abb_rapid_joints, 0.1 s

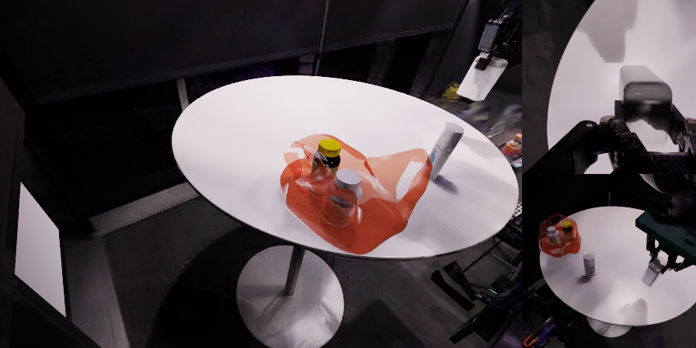R joints -24 18 -6 -113 5 129 -23, 524 -294 195, 1 3 -100, 16 99 3, 41. Camera 282 521 350, 64 -44 -63, -54 -84 4
MoveAbsJ [-23.7,18.4,-6.5,-113.4,5.3,128.6,-23.4], vmax, fine, tool0;
g_MoveTo 41.3;

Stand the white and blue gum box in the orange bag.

MoveAbsJ [-16.7,5.6,-6.5,-126.6,2.0,129.9,-1.0], vmax, fine, tool0;
g_MoveTo 1.0;
